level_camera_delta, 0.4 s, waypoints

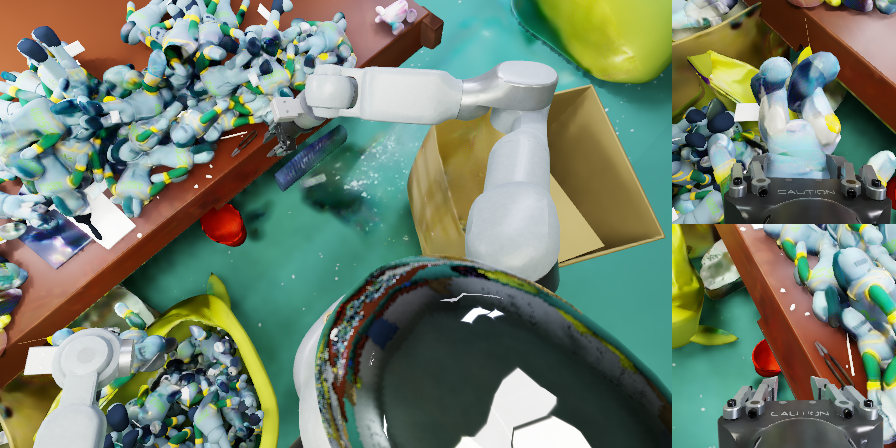R -180 836 463, -57 82 4, -27 -23 94, 38. L -508 853 -43, -43 90 -1, -4 -1 100, 62. Camera 1233, 0 96 29, 100 0 0

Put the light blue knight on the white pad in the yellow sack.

R454508568511461454499 L528604434500497497474
